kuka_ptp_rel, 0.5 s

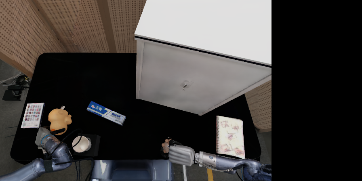R joints 37 -73 -17 -80 -132 68 -39, 229 -223 107, 17 0 -99, 1 100 0, 88, tips -12 82 134, -18 154 142, -21 85 84, -35 80 71, -51 87 61. L joints -20 -103 -44 -98 -1 102 31, 323 379 62, 42 -33 -85, 12 94 -31, 69, tips -17 94 125, -10 149 138, 6 84 83, 22 84 71, 39 90 64. Camera 218 -34 886, 38 -1 -93, 0 -100 1

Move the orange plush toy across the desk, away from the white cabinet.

R: GRIP(95.1)
L: PTP_REL {A1 10.79, A2 5.23, A3 8.96, A4 -11.09, A5 6.88, A6 -1.54, A7 -3.05}
L: GRIP(38.4)
